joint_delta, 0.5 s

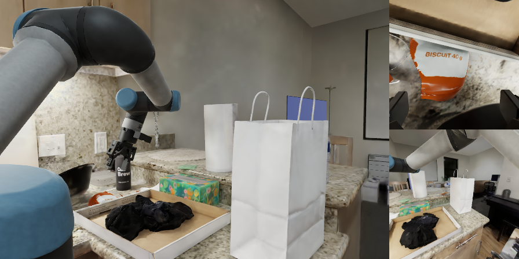R joints -145 -42 59 -93 -72 103, 478 593 153, -37 12 -92, -88 -36 31, 85. Camera -45 -268 361, 75 66 -7, 66 -75 -1

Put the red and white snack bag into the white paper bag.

R512521479498503512501
